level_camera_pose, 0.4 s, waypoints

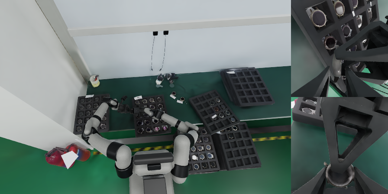R -130 1196 528, -88 44 15, -4 -39 92, 39. L -150 1188 524, 66 75 2, 73 -63 -26, 22. Camera 1316, -1 87 49, 100 1 0
R467799382412544515496461592039 L462797381566575502573437474022

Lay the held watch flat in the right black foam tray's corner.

R467799382412544515496461592028 L461795381566575502573437474035
